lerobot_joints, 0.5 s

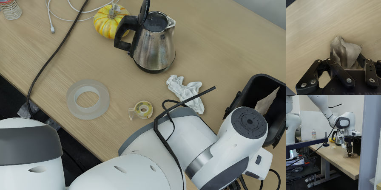R joints 82 -36 -125 -123 -44 139 18, 404 -383 22, -1 0 -100, 55 84 0, 63. Camera 67 -395 965, 38 30 -88, 62 -78 0
{"j1.pos": 81.9, "j2.pos": -36.5, "j3.pos": -125.4, "j4.pos": -123.5, "j5.pos": -44.2, "j6.pos": 138.7, "j7.pos": 18.1, "grip.pos": 72}

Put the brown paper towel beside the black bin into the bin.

{"j1.pos": 81.2, "j2.pos": -35.9, "j3.pos": -124.6, "j4.pos": -123.8, "j5.pos": -43.7, "j6.pos": 138.7, "j7.pos": 17.9, "grip.pos": 0}
